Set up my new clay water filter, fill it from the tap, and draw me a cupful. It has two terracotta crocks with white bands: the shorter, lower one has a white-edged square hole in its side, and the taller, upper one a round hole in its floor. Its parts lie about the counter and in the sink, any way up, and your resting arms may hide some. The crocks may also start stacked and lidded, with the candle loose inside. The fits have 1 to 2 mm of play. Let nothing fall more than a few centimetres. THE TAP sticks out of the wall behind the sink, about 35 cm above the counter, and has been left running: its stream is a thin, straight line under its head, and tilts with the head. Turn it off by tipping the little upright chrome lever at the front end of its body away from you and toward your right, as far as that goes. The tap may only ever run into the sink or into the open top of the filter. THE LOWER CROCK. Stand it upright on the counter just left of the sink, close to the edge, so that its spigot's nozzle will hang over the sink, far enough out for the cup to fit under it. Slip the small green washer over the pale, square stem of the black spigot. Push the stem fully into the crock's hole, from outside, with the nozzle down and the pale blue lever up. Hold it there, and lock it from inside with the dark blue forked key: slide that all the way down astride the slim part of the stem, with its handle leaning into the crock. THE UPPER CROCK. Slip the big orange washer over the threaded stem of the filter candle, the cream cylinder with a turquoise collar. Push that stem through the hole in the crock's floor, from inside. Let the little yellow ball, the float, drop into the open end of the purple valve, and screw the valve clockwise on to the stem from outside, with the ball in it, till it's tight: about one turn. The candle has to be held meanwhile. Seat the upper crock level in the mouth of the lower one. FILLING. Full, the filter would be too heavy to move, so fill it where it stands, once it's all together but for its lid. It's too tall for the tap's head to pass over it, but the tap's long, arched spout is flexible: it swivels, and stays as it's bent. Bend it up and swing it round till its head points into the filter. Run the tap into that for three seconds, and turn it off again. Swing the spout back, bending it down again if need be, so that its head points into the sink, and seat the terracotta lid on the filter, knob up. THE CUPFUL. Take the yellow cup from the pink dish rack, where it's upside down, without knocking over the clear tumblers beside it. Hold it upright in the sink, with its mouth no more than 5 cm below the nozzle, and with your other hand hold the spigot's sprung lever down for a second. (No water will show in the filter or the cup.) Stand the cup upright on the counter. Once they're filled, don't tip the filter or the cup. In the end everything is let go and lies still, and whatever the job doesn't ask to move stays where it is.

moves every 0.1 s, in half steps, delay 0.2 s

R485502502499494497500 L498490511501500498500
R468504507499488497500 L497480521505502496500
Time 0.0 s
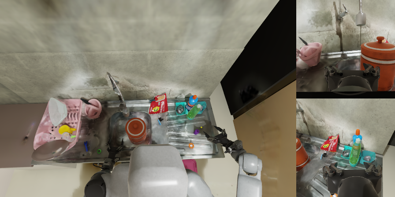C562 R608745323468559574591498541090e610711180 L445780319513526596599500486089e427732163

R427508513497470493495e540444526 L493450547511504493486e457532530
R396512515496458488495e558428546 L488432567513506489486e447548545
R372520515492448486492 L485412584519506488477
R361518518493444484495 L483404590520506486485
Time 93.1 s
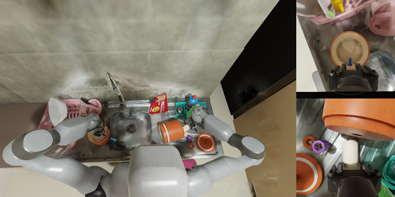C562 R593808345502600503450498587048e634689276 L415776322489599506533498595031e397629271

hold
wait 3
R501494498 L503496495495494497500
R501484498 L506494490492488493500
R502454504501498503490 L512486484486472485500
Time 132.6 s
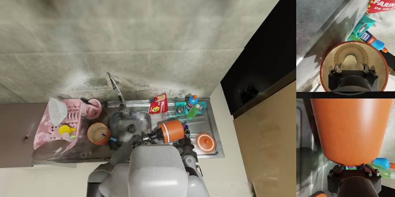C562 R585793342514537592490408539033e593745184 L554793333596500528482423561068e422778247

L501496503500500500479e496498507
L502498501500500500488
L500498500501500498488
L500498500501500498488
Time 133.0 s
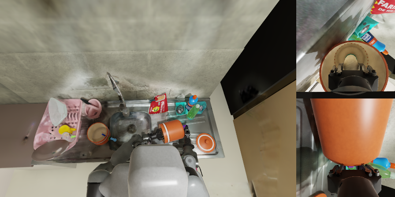C562 R585793342514537592490408539033e593745184 L554793333596500528482425564050e422778248

hold
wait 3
L500500500510500503490
L500500500519500507490
L499498502546500513490e475488530
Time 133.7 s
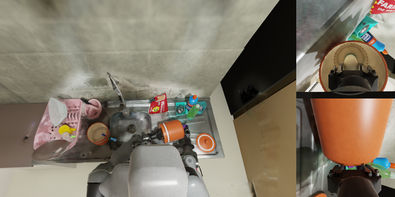C562 R585793342514537592490408539033e593745184 L554793333596500528481425563050e422778248

L501498503566500518490e468484542
L501498503579502524490
L502500501585502525490
L501498503579502524490
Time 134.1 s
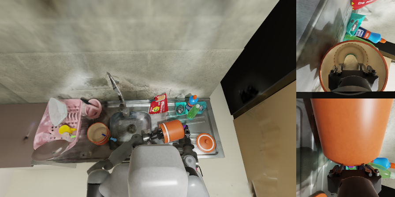C562 R585793342514537592490408539033e593745184 L554793333596500528491405529050e417776254

L500498500571502521490
L500498500564500517490
L500500500558500516490
L502498501557502518490
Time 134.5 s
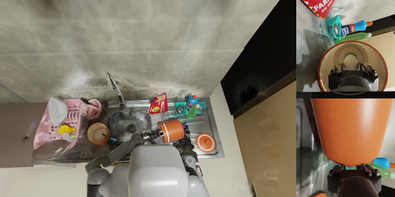C562 R585793342514537592490408539033e593745184 L554792334596500527508404473050e414773259

L502498501557502518490
L500498500558500516490
L500498500556500515490
L500498500555502517490e496496507
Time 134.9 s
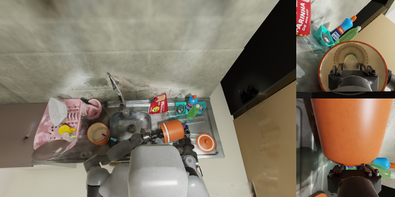C562 R585793342514537592490408539033e593745184 L554792334596501527519426435050e411771263

L502498501557500518490e498498503
L501496503556500515490
L501496503556500515490
L501496503557500518490
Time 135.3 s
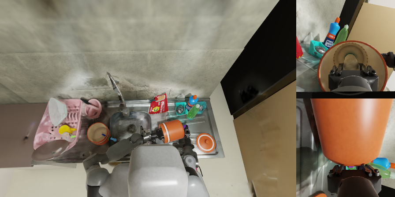C562 R585793342514537592490408539033e593745184 L555792334596501527525462411049e410769265

L502496501555500517490
L502496501556500515490
L502496501556500515490e500500500
L502496501556500515490e499500497
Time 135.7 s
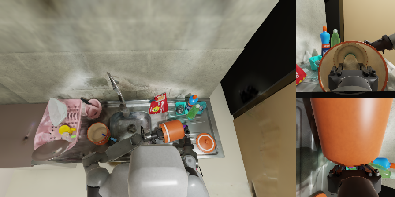C562 R585793342514537592490408539033e593745184 L555791334596502527527506404049e408768268

L502496501556500515490
L502496501556500515490
L503494499555500517490
L501494498555500517490
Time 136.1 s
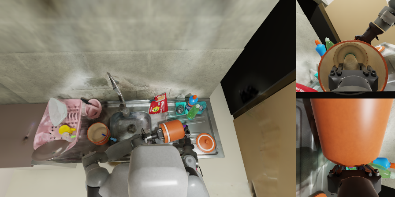C562 R585793342514537592490408539033e593745184 L555791334596502528523549416049e407767268

L500494500556502515490
L500500500500500500490
L500500500500500500490
L501498498514500504490
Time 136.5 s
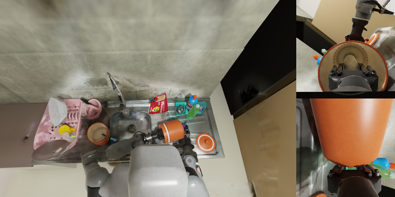C562 R585793342514537592490408539033e593745184 L555791333596502528517576437048e406766270

L501500498508500502490
hold
hold
R501502498500500500518 L500500500500500500519
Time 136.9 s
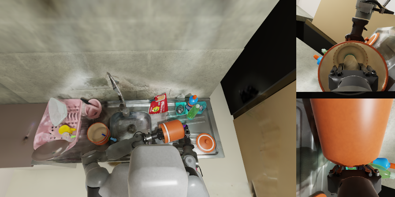C562 R585793342514537592490408539033e593745184 L555791333596502528516578439048e406766270

R501502498500500500518 L500500500500500500519
R501502498498500499514 L500498500500500500515
hold
hold
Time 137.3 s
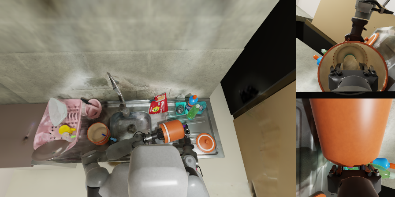C562 R584793342514537592490408539048e593745184 L555791333596502528516578439064e406766270

hold
hold
hold
hold
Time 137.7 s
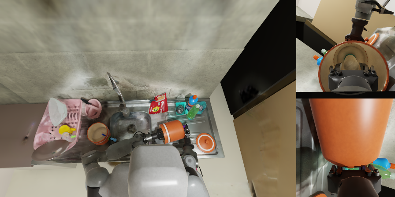C562 R584793342514538592490408539049e593745184 L555790333596502528516578439066e406766270

R503496490 L491500499
R502492480 L483500497
R511480462 L464498490
R517470447 L449496484
R543460451 L430498477
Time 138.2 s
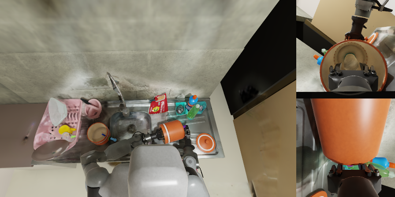C562 R585791339514537592490408539049e593742182 L553791333596503528515578440066e404765269

R562456462 L423496473
R557462478 L421492472503500499500
R536474487 L425486474509500501500
R515488495 L450466479533502508490e457472463
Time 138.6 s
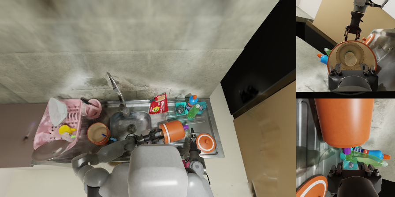C562 R593784331514538592490408539049e593730174 L538791329596503528515578440066e393759264

R505494499 L471446483554502516490e467476469
L485430486561500515483
L488432486561500515488
L501440487555502514489
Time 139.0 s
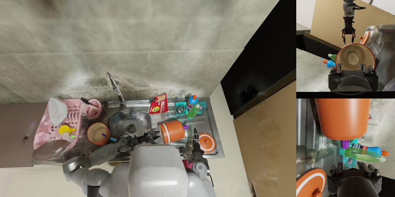C562 R597781330514538591490409539049e593727173 L528784325596504528507593464056e384753258

L511446493551502512495
L514460497535502507500
L511476497521502503500
L507490497511500502500
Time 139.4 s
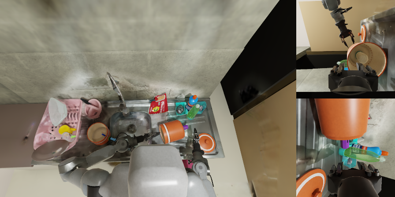C562 R597781330514538592490409539049e593727173 L528774323596503529497600502044e381749257

L504496498
L503498495
L503500495
L503500495
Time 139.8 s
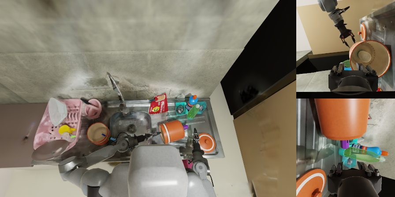C562 R597781330514538592490409539049e593727173 L529772323596502529495600509043e381750258

L502500497
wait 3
L507500500
L513500501
L526502506
L535504512
L545500515
L548502517
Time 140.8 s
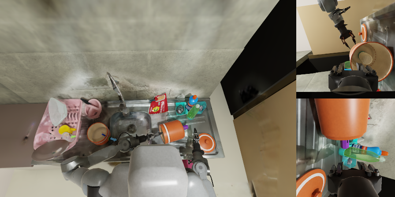C562 R597781330514538592490409539049e593727173 L533771323596502529496600508043e384752259

L542500516
L534502513
L521504512
L512502507
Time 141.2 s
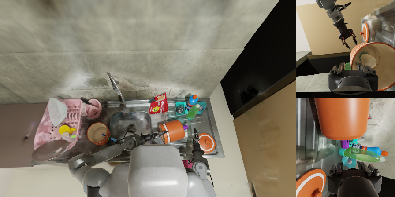C562 R597781330514538592490409539049e593727173 L543771325596501529496600508043e391757263

L503504507501500503460
L501502505500500500460
L500500504500500500469e503504495
L499500502500500500489
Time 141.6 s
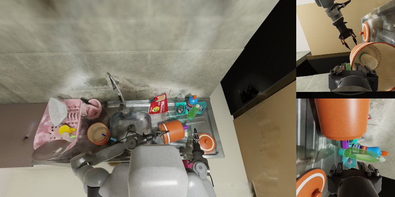C562 R597781330514538592490409539049e593727173 L545772326596502529496600509022e393759265

hold
hold
hold
hold
